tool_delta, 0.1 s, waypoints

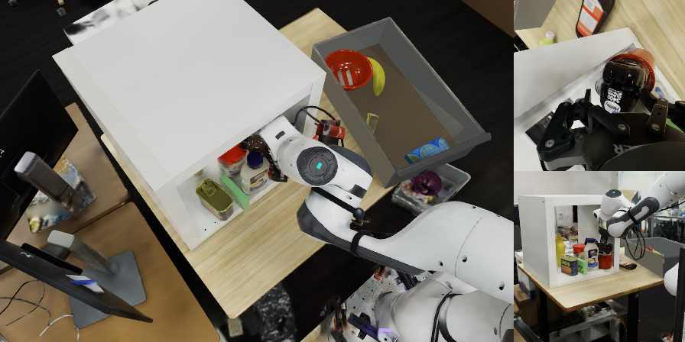R 45 879 496, -16 81 56, -13 55 -83, 84. Camera 1031, -1 90 44, 100 1 0

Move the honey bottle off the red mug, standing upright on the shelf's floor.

R502502500500500499501
